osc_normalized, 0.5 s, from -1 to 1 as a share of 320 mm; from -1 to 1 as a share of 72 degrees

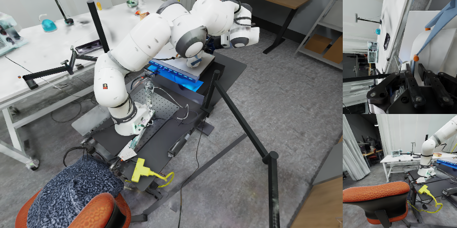R 624 -40 245, -19 89 -42, 24 -37 -90, 24. Camera -241 -487 810, 48 36 -80, 61 -79 1

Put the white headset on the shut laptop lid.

[0.001, 0.000, 0.003, 0.004, -0.001, -0.003, 0.39]
